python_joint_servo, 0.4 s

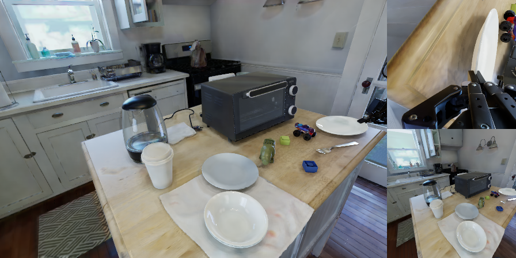R joints -52 57 -21 -79 64 89 -54, 410 -487 33, 55 62 -57, 38 42 82, 3. Camera 289 477 404, 71 -53 -46, -63 -78 -6
arm.servo_j([-0.907, 0.987, -0.374, -1.383, 1.115, 1.558, -0.939])
arm.gripper.move(0.003)

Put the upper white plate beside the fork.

arm.servo_j([-0.905, 0.999, -0.372, -1.378, 1.110, 1.566, -0.947])
arm.gripper.move(0.020)
